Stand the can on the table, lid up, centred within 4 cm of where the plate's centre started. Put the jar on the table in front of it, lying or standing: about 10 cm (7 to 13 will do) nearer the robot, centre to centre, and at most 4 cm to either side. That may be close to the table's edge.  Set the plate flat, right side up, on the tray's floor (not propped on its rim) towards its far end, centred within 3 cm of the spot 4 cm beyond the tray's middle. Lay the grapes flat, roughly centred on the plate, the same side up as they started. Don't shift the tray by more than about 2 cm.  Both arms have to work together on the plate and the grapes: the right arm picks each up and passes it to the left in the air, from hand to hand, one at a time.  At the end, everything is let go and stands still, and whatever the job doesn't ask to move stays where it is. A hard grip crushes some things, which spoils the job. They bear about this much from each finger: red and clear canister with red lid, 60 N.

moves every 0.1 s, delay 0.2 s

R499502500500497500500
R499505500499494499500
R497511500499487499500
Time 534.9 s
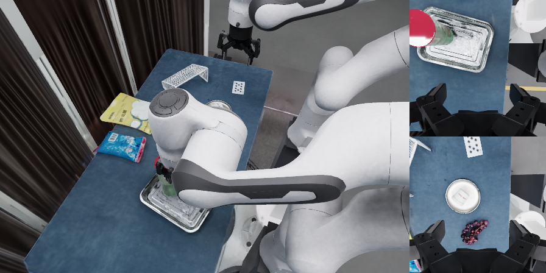C556 R529669447500600499593500463085e640585405 L489673327504600500595496469085e597585289

R495516501498480498500
R493521501498475498500
R493525501497472497500
R493526501498471497500
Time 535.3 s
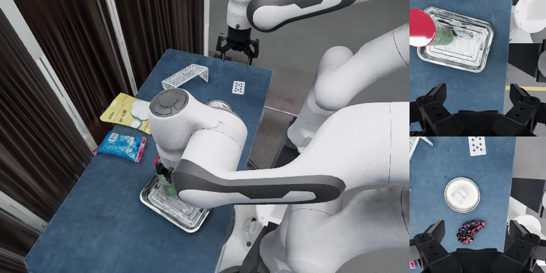C556 R528672447501600497597498477085e637584407 L489673327504600500595496469085e597585289

R494527502498470497500
R494526502498469497500
R494526502498469497500
R494526502498469497500
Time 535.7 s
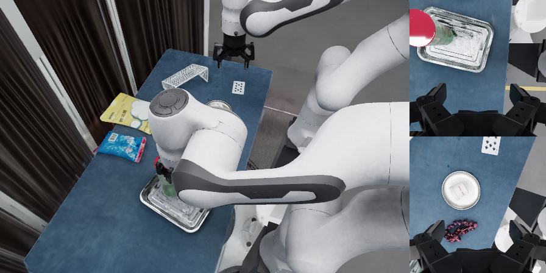C556 R526679447505600496600495505085e632581412 L489673327504600500595496469085e597585289

R493525502498469497500
R493525502498469497500
R493524503497470497500
R492524503497470497500
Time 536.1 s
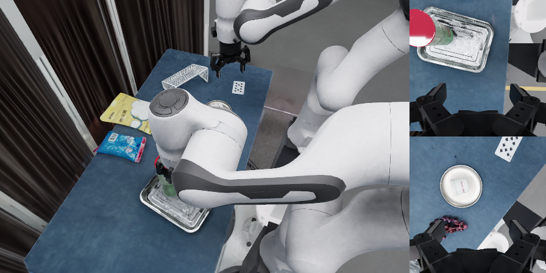C556 R524686447509599495594493534085e625579416 L489673327504600500595496469085e597585289

R492524504498470496500
R491524504498469496500
R491524503498469496500
R491524503498469497500
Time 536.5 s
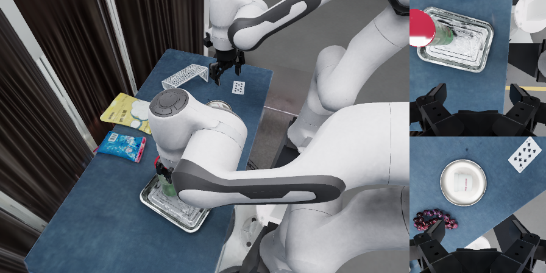C556 R523693448513599495580492560085e618578419 L489673327504600500595496469085e597585289

R491524504498469497500
R492524504498469497500
R492524504498469497500
R492525504498470497500
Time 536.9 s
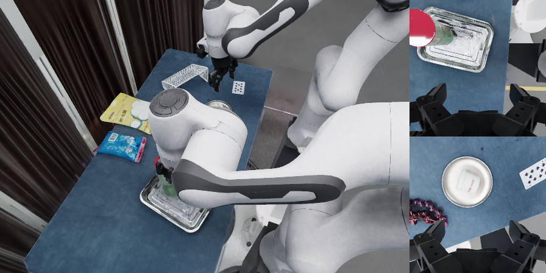C556 R521700448517599497559492581085e609577421 L489673327504600500595496469085e597585289

R492525505498470496500
R492525505498469496500
R491525505498469496500
R491525505498469497500
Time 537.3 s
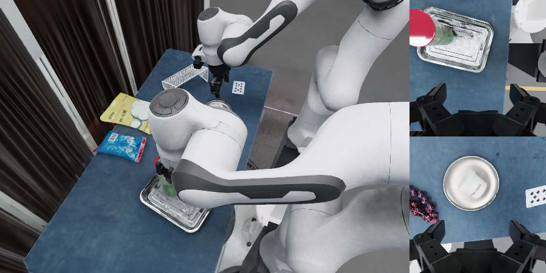C556 R519707448520598500533493594085e601577422 L489673327504600500595496469085e597585289

R491524504498469497500
R492524504498469497500
R492524504498470496500
R492524505498471497500
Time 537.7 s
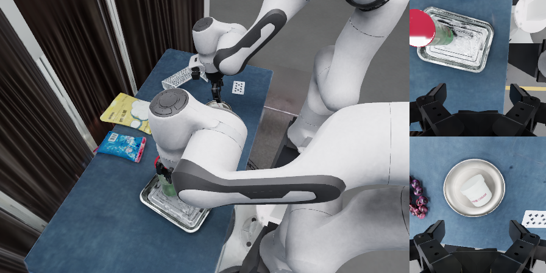C556 R516714449522598504504495600085e593578423 L489673327504600500595496469085e597585289

R492522505499473497500
R493518504499477497500
R495515503499481497500
R495512502499483498500
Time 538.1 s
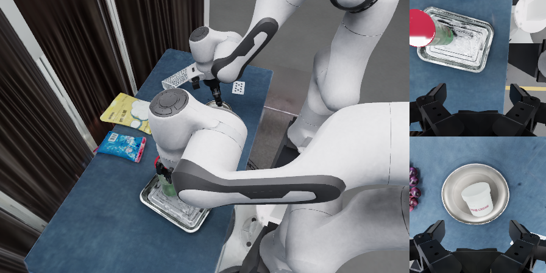C556 R515720449523597507478498598085e586580423 L489673327504600500595496469085e597585289

R495511502500485499500
R496510502500485499500
R497508501500489499500
R497507501500490499500
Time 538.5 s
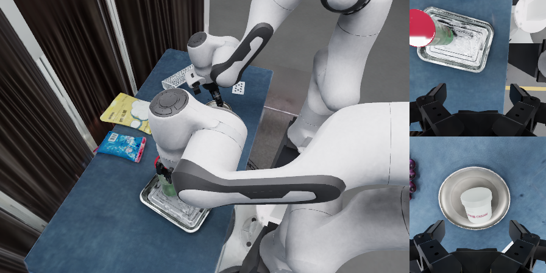C556 R514723450523597509465499594085e582581423 L489673327504600500595496469085e597585289

R497507501500490499500
R497505501500492499500
R498503500500494499500
R498502500501496499500
